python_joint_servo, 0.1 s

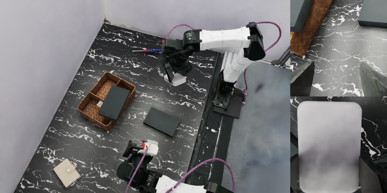R joints 14 81 69 -67 5 57, 254 -227 150, 21 -5 -98, -68 -72 -12, 67. L joints -5 81 41 3 64 56, 320 141 147, 27 -93 -25, -92 -18 -34, 56. Camera 193 420 1166, 14 -44 -89, -95 -31 0
right.servo_j([0.245, 1.414, 1.206, -1.166, 0.080, 0.999])
right.gripper.move(0.067)
left.servo_j([-0.086, 1.406, 0.709, 0.053, 1.122, 0.971])
left.gripper.move(0.056)

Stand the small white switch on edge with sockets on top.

right.servo_j([0.284, 1.469, 1.282, -1.095, -0.151, 0.837])
right.gripper.move(0.026)
left.servo_j([-0.137, 1.554, 0.896, -0.390, 1.236, 1.499])
